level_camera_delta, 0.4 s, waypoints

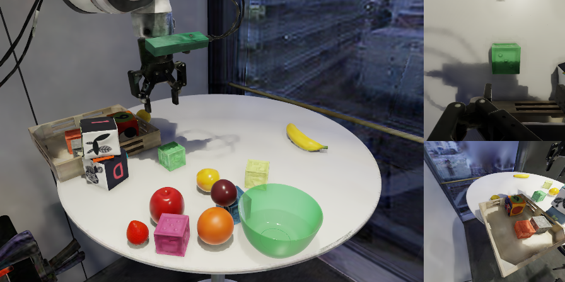R -124 275 675, 2 100 -1, -78 1 -63, 75. Camera 448, 0 48 88, 100 0 0

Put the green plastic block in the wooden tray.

R514585501500495504499
